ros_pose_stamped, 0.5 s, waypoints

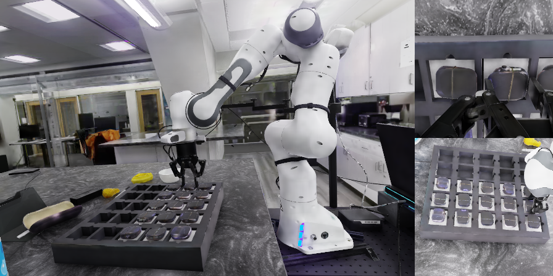R 370 -88 68, -2 1 -100, -100 8 2, 44. Camera 197 733 349, 11 -99 -13, -99 -10 -8
pose: {position: {x: 0.3703, y: -0.0885, z: 0.0681}, orientation: {x: 0.677, y: -0.736, z: -0.011, w: 0.001}}
gripper: {position: 0.0441}

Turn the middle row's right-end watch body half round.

pose: {position: {x: 0.3744, y: -0.0922, z: 0.0691}, orientation: {x: 0.678, y: -0.735, z: -0.003, w: 0.001}}
gripper: {position: 0.0325}
